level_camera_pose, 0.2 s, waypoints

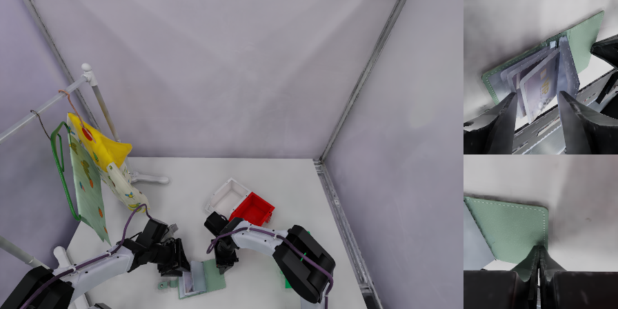R -13 876 239, -22 97 -7, 95 23 20, 0. L -145 852 230, 59 80 12, 79 -60 15, 40. Camera 893, 2 73 68, 100 -3 0
R497719310478597493595523520000 L464713308559580512579440515040

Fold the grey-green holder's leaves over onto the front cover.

R497720310479598494596521520000 L464714307544589507588455517044
